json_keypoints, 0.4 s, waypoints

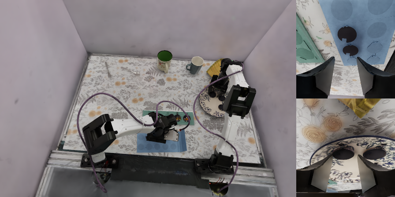R 444 -367 23, 1 -1 -100, -42 -91 0, 52. L 151 31 44, 6 -10 -99, -99 12 -8, 48. Camera -100 44 937, 47 2 -88, 4 -100 0
{"right": {"points": [443.0, -366.0, 142.6, 459.3, -334.4, 22.5, 429.5, -399.6, 22.7]}, "left": {"points": [142.9, 42.5, 163.5, 117.1, 35.2, 41.7, 184.3, 26.8, 46.9]}}

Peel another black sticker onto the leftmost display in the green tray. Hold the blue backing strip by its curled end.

{"right": {"points": [424.9, -355.6, 181.4, 445.5, -318.1, 63.7, 418.7, -384.0, 59.6]}, "left": {"points": [142.7, 42.7, 163.2, 116.4, 35.7, 41.4, 184.7, 27.0, 46.7]}}
